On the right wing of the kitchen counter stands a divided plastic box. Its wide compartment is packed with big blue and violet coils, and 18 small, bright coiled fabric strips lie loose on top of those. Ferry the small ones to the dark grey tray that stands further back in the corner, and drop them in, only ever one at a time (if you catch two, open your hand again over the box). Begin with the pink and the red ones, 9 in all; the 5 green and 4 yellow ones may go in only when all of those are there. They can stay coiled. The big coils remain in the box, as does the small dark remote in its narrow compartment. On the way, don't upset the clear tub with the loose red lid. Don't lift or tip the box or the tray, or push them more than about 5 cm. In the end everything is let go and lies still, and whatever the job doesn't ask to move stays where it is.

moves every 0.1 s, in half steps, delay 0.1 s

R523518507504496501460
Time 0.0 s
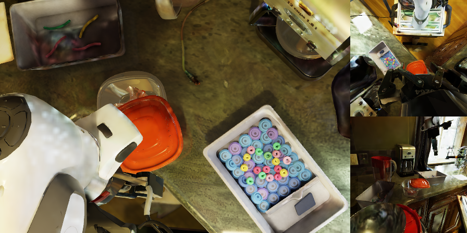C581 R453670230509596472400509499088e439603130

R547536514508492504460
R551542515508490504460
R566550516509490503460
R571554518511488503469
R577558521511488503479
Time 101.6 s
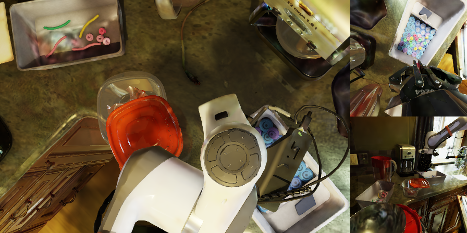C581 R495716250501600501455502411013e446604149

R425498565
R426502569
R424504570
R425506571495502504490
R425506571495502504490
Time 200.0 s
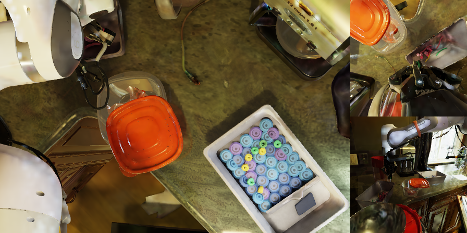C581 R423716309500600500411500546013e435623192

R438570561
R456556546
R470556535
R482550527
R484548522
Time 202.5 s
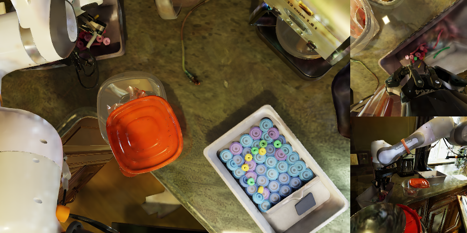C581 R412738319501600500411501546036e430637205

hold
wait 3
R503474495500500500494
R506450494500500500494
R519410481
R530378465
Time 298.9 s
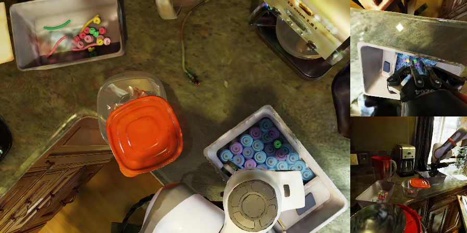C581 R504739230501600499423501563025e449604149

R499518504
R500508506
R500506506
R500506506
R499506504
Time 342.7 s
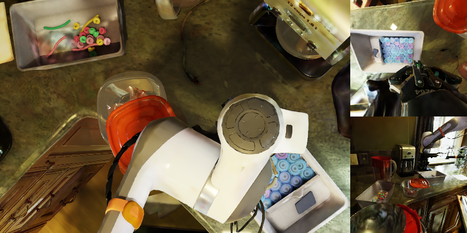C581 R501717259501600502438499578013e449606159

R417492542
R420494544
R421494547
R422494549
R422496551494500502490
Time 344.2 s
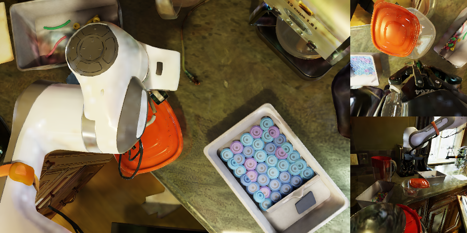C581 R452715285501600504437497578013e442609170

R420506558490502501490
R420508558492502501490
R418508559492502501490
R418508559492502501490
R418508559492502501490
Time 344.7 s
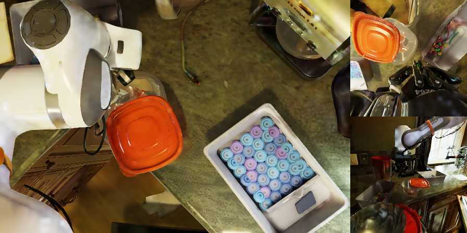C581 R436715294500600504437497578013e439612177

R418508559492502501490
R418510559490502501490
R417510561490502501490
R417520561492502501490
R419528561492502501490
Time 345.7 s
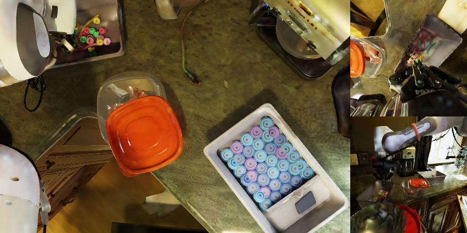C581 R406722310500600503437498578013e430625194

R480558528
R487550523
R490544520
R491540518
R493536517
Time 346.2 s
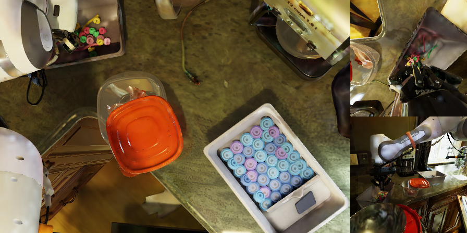C581 R403731312501600500437500578013e429631199

R492532515
R492526515
R492526515499502503523
R492528515499502503523
R494530515499502503522
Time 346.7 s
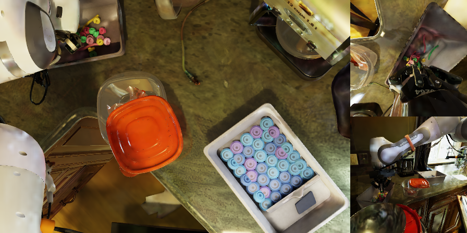C581 R403734313501600500437500578018e428632200

R494526513498502501514
R496522512498502501505
R496516512
R496514512
R496512512
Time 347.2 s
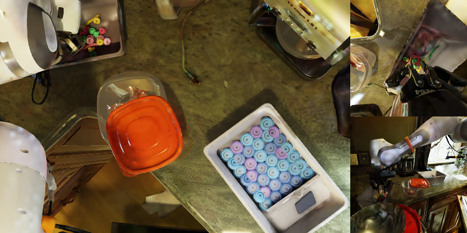C581 R403736313501600500437500578036e428633201

R496512512
R495512510
R496510508
R497506503
hold
R501496496
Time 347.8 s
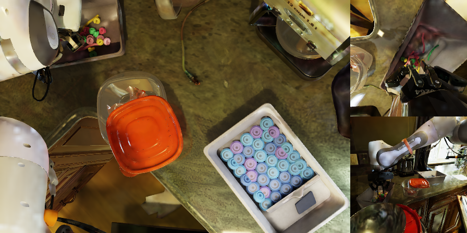C581 R402738315501600501438500578036e428635203

R502494493
R502496493
R502496493
R502498493
R503498495
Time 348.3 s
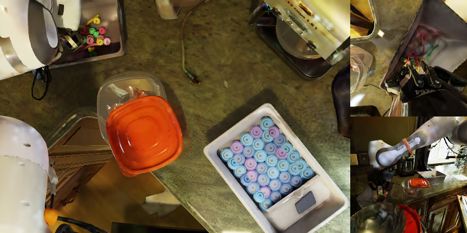C581 R402738315501600500438500578036e428635203

R503498495
R501498496
R501498496
R499498496
R501498496
R504456501
R509414503
R513376506
R512358511
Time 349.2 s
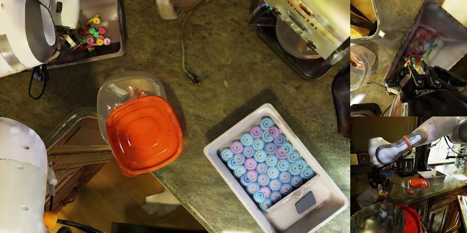C581 R403732315501600499438501579036e428634202

R512356511501498502540
R511362513501498502540
R504410511501496502540
R499456511499496504540
R495494510499494504532
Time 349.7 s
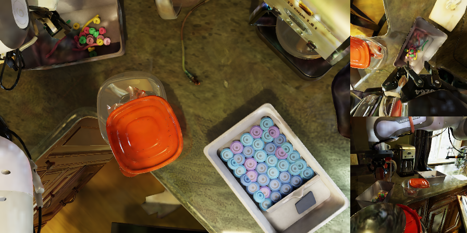C581 R406706316502600500440501580061e430629198

R494510508499494503523
R494512508499494504514
R493512511499494504505
R493510511
R495506510
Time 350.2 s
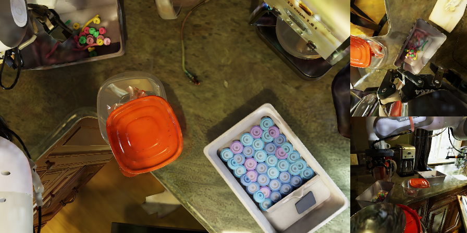C581 R406706316501600499438501579088e430630198

R497502509
R498498507
R499496504
hold
hold
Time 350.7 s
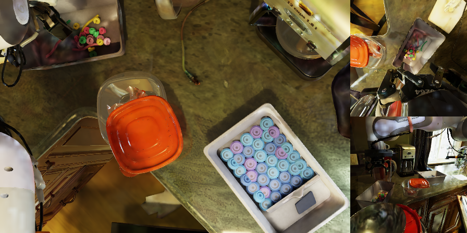C581 R405706317500600500437500578088e429631199

hold
hold
hold
hold
hold
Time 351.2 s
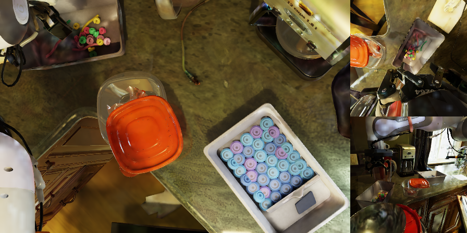C581 R405706317500600500437500578088e429631199

hold
hold
hold
hold
hold
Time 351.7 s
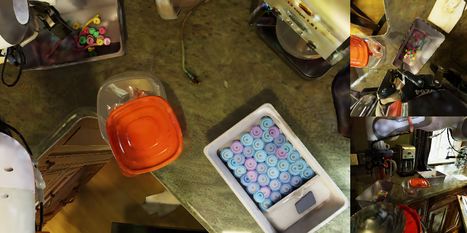C581 R405706317500600500437500578088e430631199

hold
hold
hold
hold
hold
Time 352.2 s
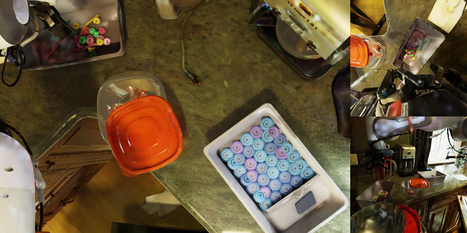C581 R405706317500600500437500578088e430631199

done
